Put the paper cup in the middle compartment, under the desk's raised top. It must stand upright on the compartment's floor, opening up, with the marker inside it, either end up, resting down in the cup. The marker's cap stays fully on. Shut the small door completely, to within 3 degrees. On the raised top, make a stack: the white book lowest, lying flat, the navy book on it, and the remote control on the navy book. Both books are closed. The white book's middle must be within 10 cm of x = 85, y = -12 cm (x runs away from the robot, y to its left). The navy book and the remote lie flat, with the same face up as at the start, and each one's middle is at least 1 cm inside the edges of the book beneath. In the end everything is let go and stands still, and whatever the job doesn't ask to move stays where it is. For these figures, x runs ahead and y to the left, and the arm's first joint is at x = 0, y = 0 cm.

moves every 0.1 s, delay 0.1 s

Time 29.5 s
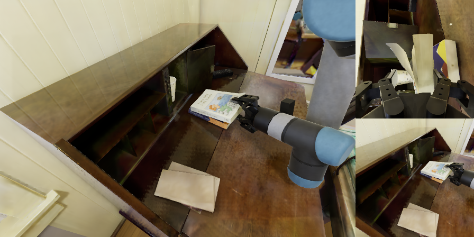C543 R546590361454527585519596480058

hold
hold
hold
R500501500500500499460
R499501500500500499460
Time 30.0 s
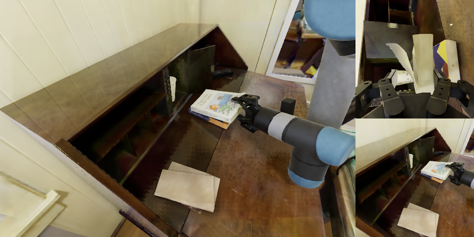C543 R546590361454526585519596480058

R499501500500500499460
hold
R499501500500500500460
R499500500500500500465
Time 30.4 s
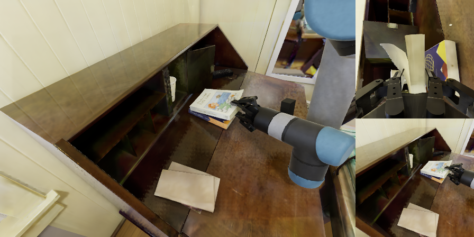C543 R546590361454527585519596480029

R499500500500500500478
R500500500500500500478
R499493501502500502478
R498486502504500504490
R494466504509500509490
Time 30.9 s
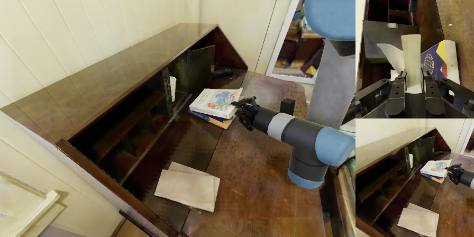C543 R546590361454527585519596480022

R491448505514500513490
R489429507517500516490
R488415508518499517490
R488403511514496514490
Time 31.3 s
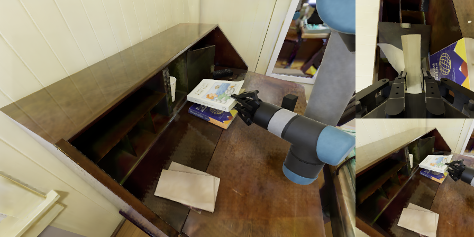C543 R544580362452515587511599489022

R488396513510494510490
R487393517506492506490
R486393520504490503490
R477410529502489502490
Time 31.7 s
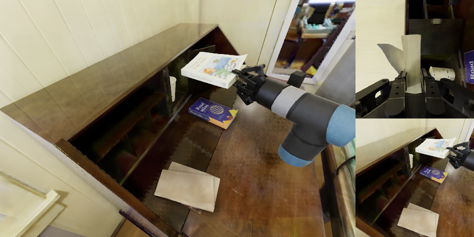C543 R540556366448502585501600499022

R468426538501489501490
R453452553501488501490
R441473565500488500490
R433488573500488500490
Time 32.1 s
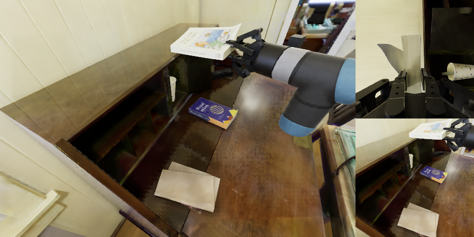C543 R532538374440500580501600500022

R428498577500488500490
R432506573500489500490
R437509567500490500490
R451515554500492500490
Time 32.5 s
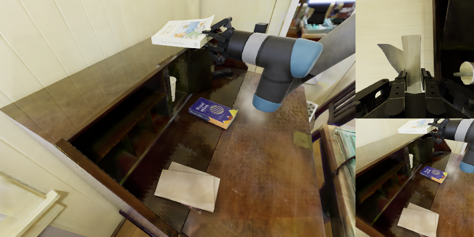C543 R515535391432500574500600501022

R463519542499494500490
R475524528499496499490
R485529518
R491530511
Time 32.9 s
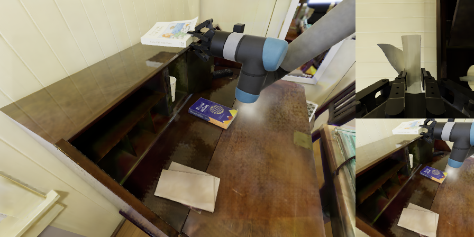C543 R505537401428499570500600501022

R495529507
R497523505
R499517504
R499512503
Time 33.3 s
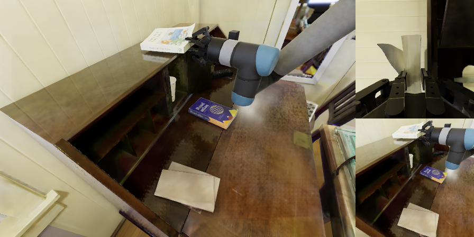C543 R503543403428500569500600500022

R500509502
R500507502
R500507502
R500506502
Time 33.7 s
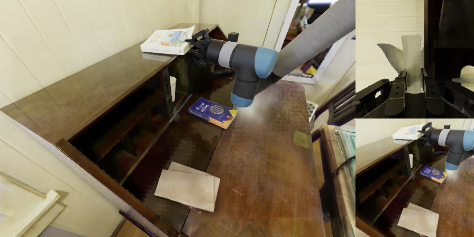C543 R503544403428500569501600500022

R500504502
R501502501
hold
hold
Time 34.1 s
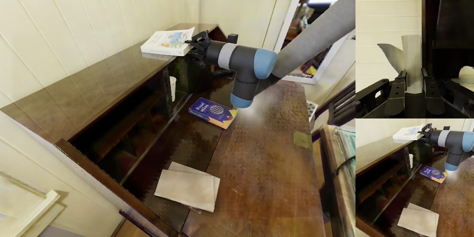C543 R503545404428500569501600500022

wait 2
R500501500500500500528
R500501499500500500528
R500501499500500500528
R500501499500500500528
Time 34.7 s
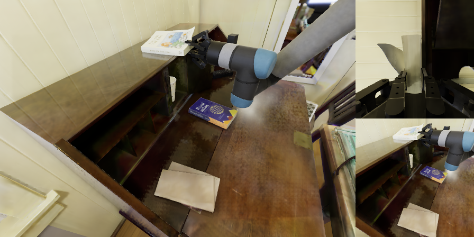C543 R503545404428500569501600500023

R505500495500500500526
R510500490500500500511
R523500477
R535497465
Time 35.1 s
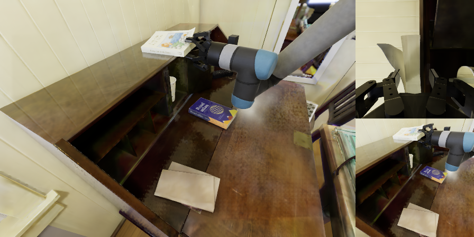C543 R504546403428501569501600500050

R539502461497500497500
R540507460494500493500
R530523469486499483500
R521537479478499475500
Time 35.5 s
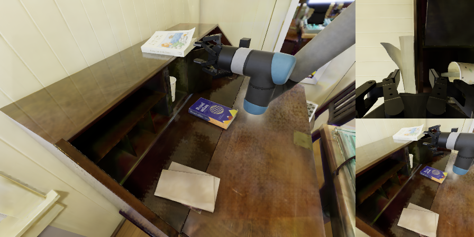C543 R513549395428505569504600497050

R512552487471498467500
R508562492465498461500
R502569496462497458500
R498573497460497456500
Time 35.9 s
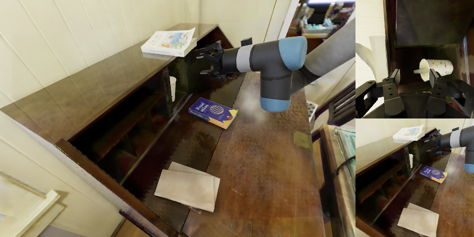C543 R516561392433538563529592475050

R491573501460496456500
R485572504460496456500
R482564506464496460500
R480558507468496465500
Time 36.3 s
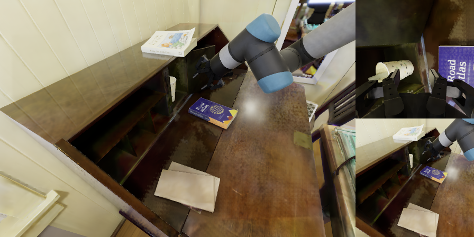C543 R515580393453577543559564450050

R483545506475497473500
R486534504481497480500
R490521502488498487500
R493511501493499492500
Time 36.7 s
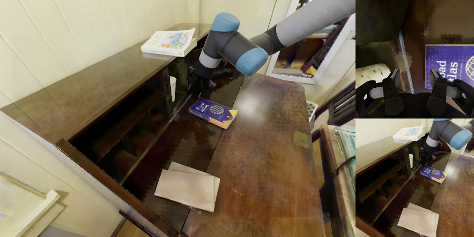C543 R511593394474594522573534440050

R495505501496499496500
R497501500
R497500500
R498499500
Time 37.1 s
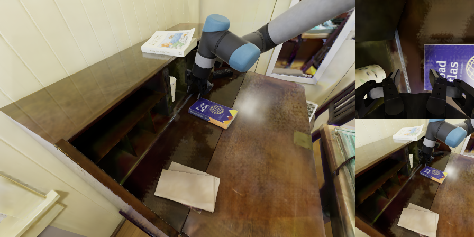C543 R510595394479596517575528439050

R498499500
hold
hold
hold
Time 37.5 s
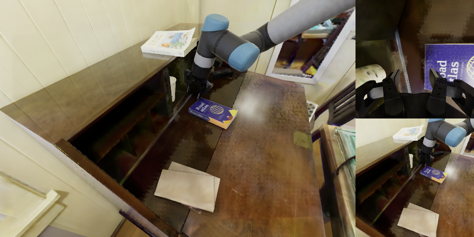C543 R510595394479596517575527440050

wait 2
R498506501500500500460
R495513502501500500460
R492523504501500500460
R489531505
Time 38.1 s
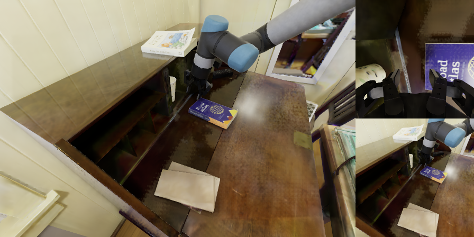C543 R509596394479596517575527440046

R489535506500499500460
R490536507500499500473
R493529505500500500487
R497521503500500500490
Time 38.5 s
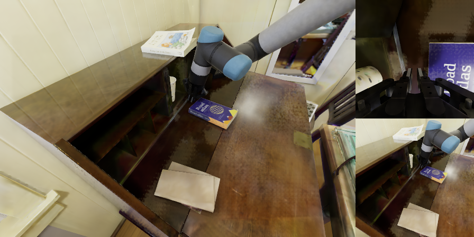C543 R507604396479596517575527440007

R503511498
R510505493500500499500
R520500484499500498500
R529496478498500497500
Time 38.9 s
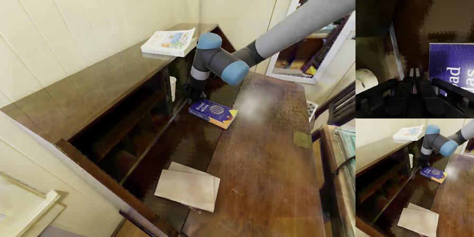C543 R507608395479596517576527440001

R536492473497500496499
R540491469497500496499
R538490471497500496499
R535490474498501497499
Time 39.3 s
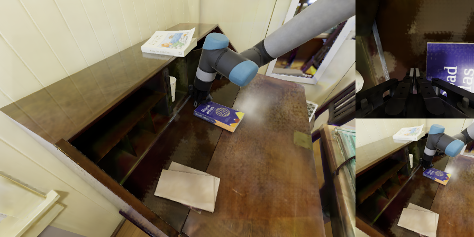C543 R514608389481597514576523440001

R526489481
R519487488
R512477494
R508468497
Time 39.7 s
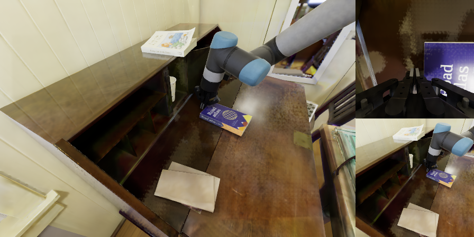C543 R520606384484598513577521439001

R515466494504505503499
R524466490508509506499
R544472481515517512499
R562477473522525518499
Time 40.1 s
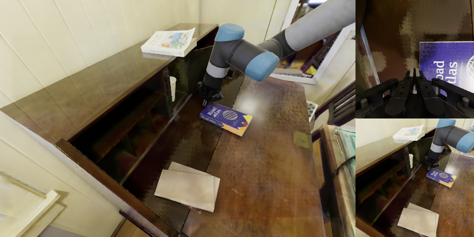C543 R523600382482597515575523437001

R579481465528532523499
R590483459532537526499
R594486455532537527499
R595489453531536527499
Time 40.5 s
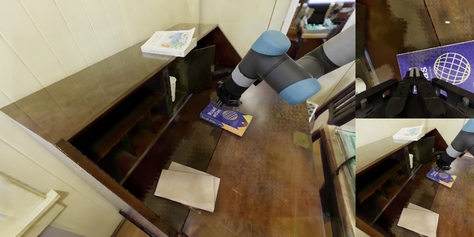C543 R539597375474588539553547430001

R584495455526530524499
R573502457521524520499
R557506464515517515499
R543507471510511510499
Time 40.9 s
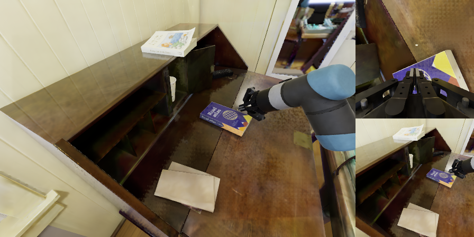C543 R558597366471571564524570433001

R528504481506507506499
R517502489503504503499
R510501494501502502499
R506501497
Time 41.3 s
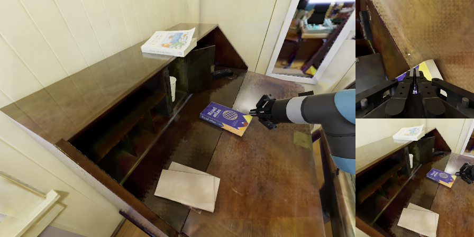C543 R566598360470565570515576436001

R504500499
R503500499
hold
hold
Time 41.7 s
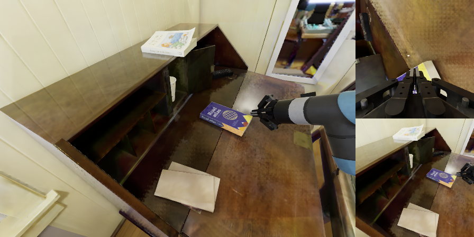C543 R567598360470565570514576436001

hold
hold
hold
hold
R500505500501500500540
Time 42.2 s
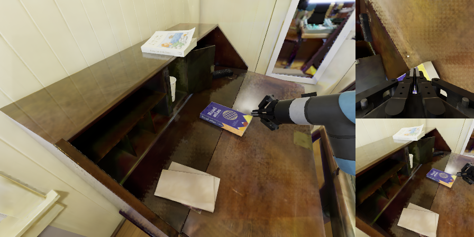C543 R568598360471565570513576436001

R501510499501500500540
R502517499501500500540
R503521498500500499540
R503524497500500499540
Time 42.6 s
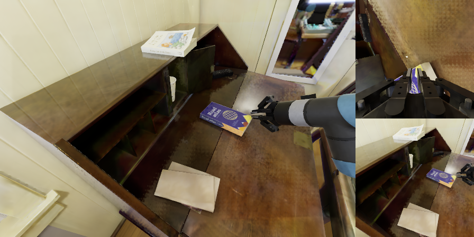C543 R568600360471564571513576436017

R502525496500500499534
R497521496500500500520
R492518495500500500517
R488513496500500500511
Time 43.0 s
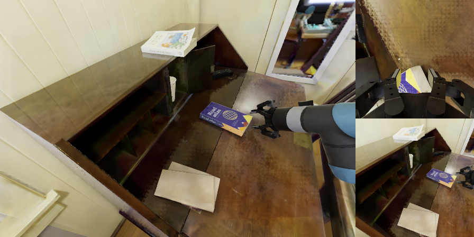C543 R568606359471565570514576436055

R484510497
R482506500
R480503502
R479500504
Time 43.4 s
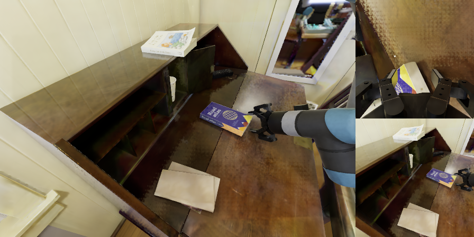C543 R565608358471565570514575436058

R478496506
R479489508
R480483508502499500500
R476478511507496499500
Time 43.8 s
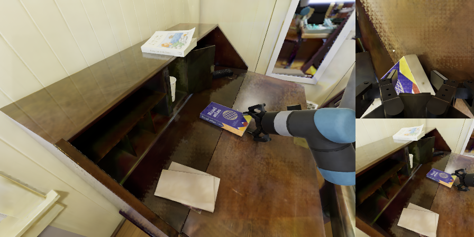C543 R561609359471566570514575435058

R472475514512493498500
R469474517516488498500
R500500500500500500500
hold
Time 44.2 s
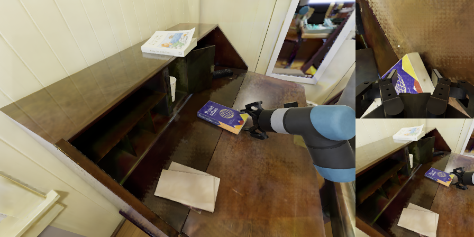C543 R557606360470564571516577438058

R506506496496503500500
R506506496496503500500
R504503498
R502500499
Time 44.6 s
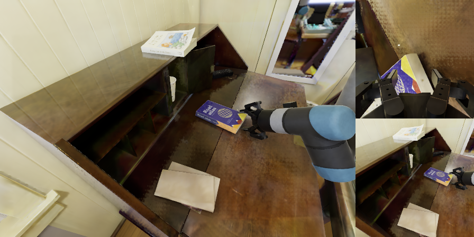C543 R558607360471565570516576437058

R501498500
R501497500
R500497500
R500498501
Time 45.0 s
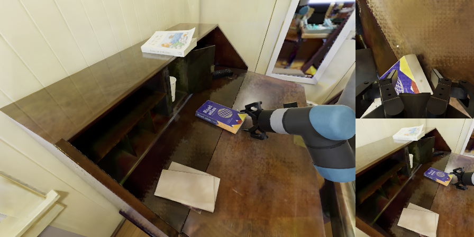C543 R558607359471565570515575436058

hold
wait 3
R503500500501500501500
R506499500501501502500
R509500500500502502500
